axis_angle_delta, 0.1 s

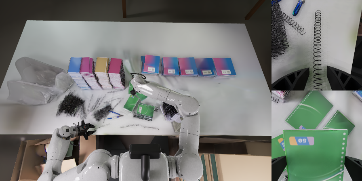R 515 -1 159, 28 -2 -96, 56 -81 18, 78. L 235 358 15, 23 -61 -76, -93 -36 0, 34. Camera 58 47 1235, 39 -1 -92, 0 -100 2

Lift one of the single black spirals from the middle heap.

right position: 1.8 -3.0 0.2; rotation: -0.41 -0.12 0.90 24.0; gripper: 6.4
left position: 0.0 0.1 -0.4; rotation: 0.99 0.13 0.00 0.3; gripper: 3.4
